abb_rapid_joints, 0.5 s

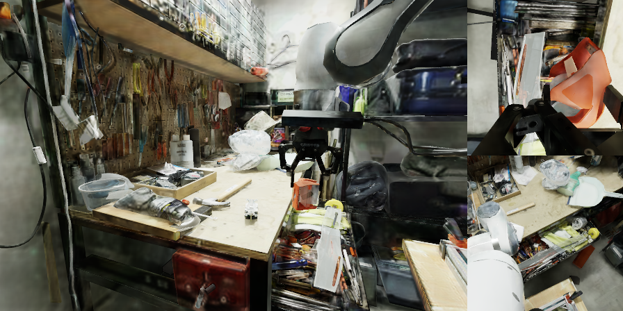R joints -1 -19 -8 -157 -4 142 74, 391 -54 86, 3 1 -100, 98 18 3, 60. Camera 297 484 252, 47 -87 -17, -88 -47 -1
MoveAbsJ [-0.8,-18.8,-8.1,-156.7,-4.4,141.7,73.7], vmax, fine, tool0;
g_MoveTo 60.4;

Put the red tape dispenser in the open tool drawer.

MoveAbsJ [-2.2,-14.5,-5.7,-168.0,-7.4,165.1,80.6], vmax, fine, tool0;
g_MoveTo 20.2;
